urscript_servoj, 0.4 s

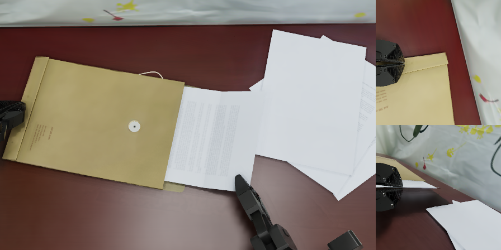R joints 28 -18 32 -103 -68 -11 6, 325 -13 53, 84 47 -27, -4 -44 -89, 2. L joints 15 41 12 -96 25 37 -24, 436 454 22, 66 -17 -73, -26 -97 0, 0. Camera 155 68 890, 31 4 -95, 11 -99 0
servoj([0.4879, -0.3193, 0.5601, -1.8008, -1.1835, -0.1845, 0.1057]) # right
rq_move(250) # right
servoj([0.2682, 0.7126, 0.2136, -1.6728, 0.4435, 0.6449, -0.4137]) # left
rq_move(255) # left

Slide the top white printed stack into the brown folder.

servoj([0.3711, -0.1660, 0.6715, -1.5971, -1.1662, -0.2437, 0.1577]) # right
rq_move(255) # right
servoj([0.2689, 0.7076, 0.2092, -1.6743, 0.4450, 0.6478, -0.4125]) # left
